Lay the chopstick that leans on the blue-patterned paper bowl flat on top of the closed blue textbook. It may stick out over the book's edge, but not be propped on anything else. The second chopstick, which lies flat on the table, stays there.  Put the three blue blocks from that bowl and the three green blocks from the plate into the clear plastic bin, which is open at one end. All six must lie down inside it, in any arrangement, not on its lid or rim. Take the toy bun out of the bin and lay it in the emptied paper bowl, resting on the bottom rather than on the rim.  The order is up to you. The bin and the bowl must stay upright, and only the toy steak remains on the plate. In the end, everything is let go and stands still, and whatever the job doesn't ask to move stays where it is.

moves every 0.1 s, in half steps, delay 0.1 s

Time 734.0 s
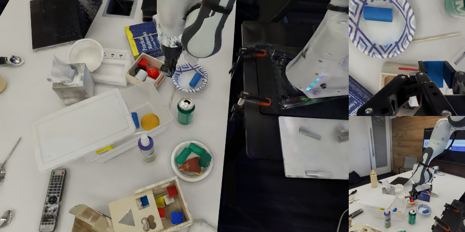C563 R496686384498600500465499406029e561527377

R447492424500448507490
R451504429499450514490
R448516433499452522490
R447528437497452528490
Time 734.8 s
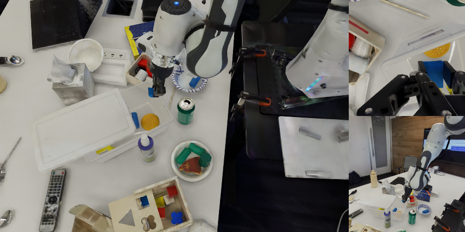C563 R483687363479598492516496401029e555533378

R438560443487456530490
R439576445487466523490
R441584452489476517490
R443584456493484512490
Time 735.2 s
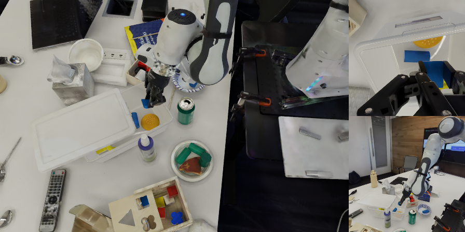C563 R477695356469593481537494407029e547544386

R451570462496488509490
R456560469495492506490
R463550476499496504490
R466542482
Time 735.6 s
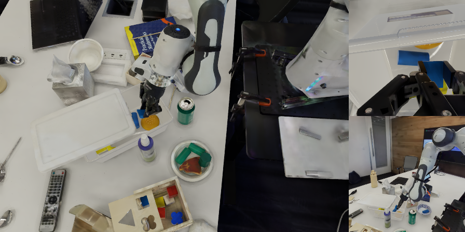C563 R472704352467592477542492410029e540555389

R472536484
R477528487
R480524490
R482524491
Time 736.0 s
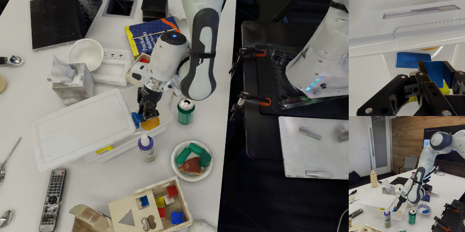C563 R470709350467591476543492410029e538560389

R480524493
R482524494
R482526494
R485520496
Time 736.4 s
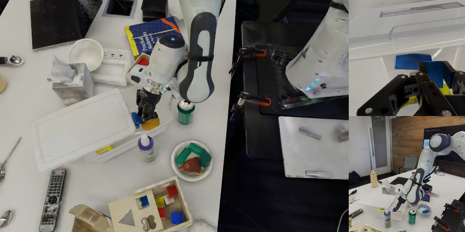C563 R468711349467591476543491410029e537563388

R487516497
R488512499
R488508499
R490508500
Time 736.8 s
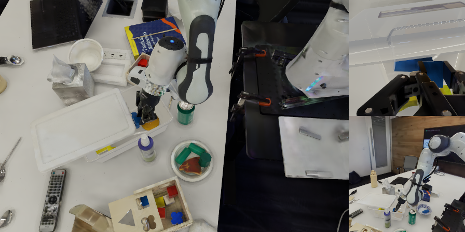C563 R468712349467591475543491410029e537564388

R491506498
R492506497
R494504498
R496504499
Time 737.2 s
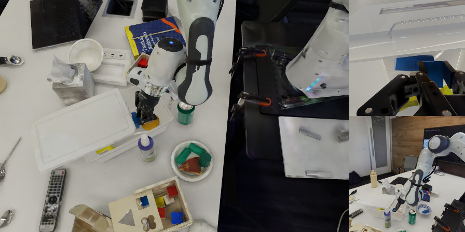C563 R467713349466591477543493410029e536564386

hold
hold
hold
hold
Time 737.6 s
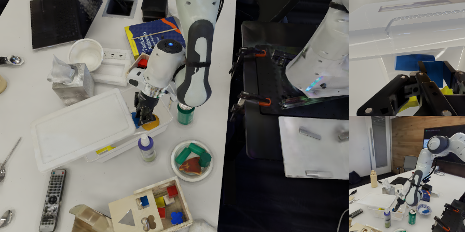C563 R466713349466591477543494410029e536565385

hold
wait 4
R503498500498500499514
R503498500498500499514
R503496500498500499514
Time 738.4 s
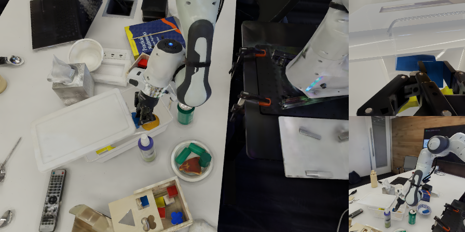C563 R466713349466591477543494410031e536565386

R504496498498498499508
R507486500
R513476503
R524452511
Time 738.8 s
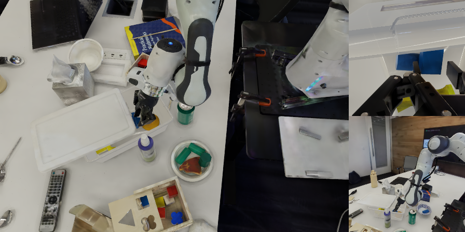C563 R466713349466591477542493410043e537564387

R534428518
R553392536507496490500
R572366550515494481500
R584374562520492470507
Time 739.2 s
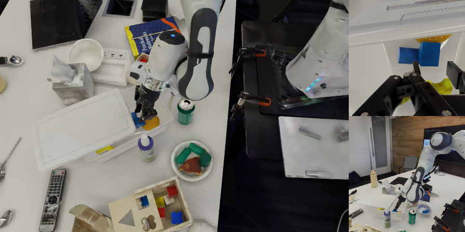C563 R468706351466591477542493410043e540558389

R590386567524492465507
R591410572525492464505
R591432575527492465500
R591456582528490466500
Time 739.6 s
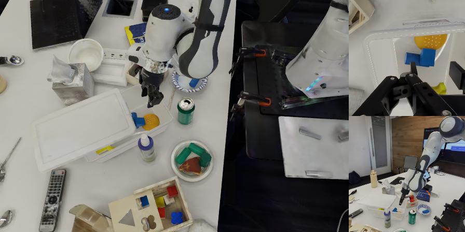C563 R477692360481597484546495411050e550540388

R587470587529486469500
R584478585528482471500
R581486582520478480500
R578494582514476488500
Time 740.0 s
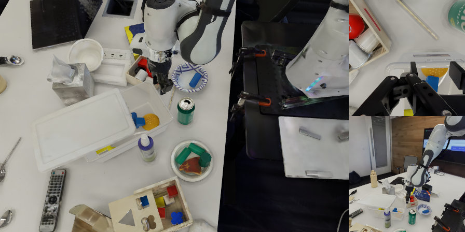C563 R488689371496600495551498414049e556533386

R578498582510474493500
R581508582506470495500
R576514581504468498500
R571518575504466501500
